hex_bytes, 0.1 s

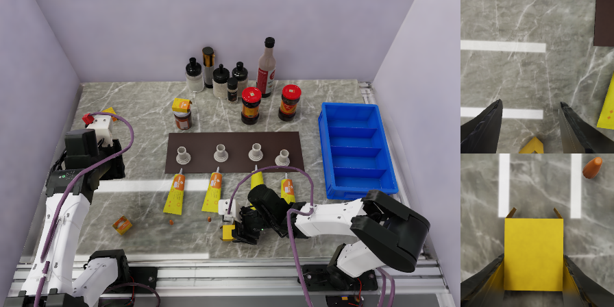R 11 936 310, -78 62 -1, -2 0 100, 42. L -321 769 443, -3 69 73, 100 -1 5, 48. Camera 957, 0 85 53, 100 0 0

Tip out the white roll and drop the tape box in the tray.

80B7ED7D18127CF81BFFF8008008008008008006A9
